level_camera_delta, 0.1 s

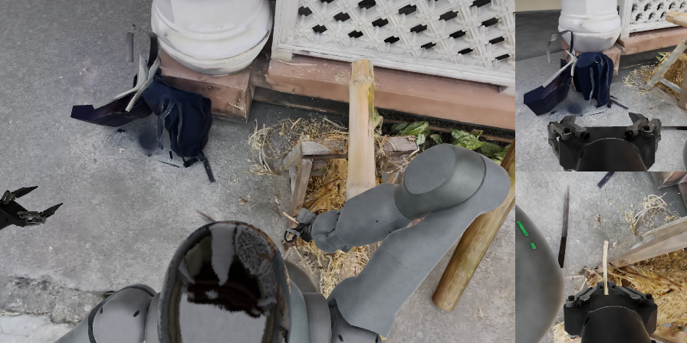R 169 1099 256, -9 96 27, 51 -19 84, 6. L -591 917 299, 42 60 68, 85 -1 -52, 97. Camera 1428, 1 92 38, 100 -1 0

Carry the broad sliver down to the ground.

R515524472501503501494
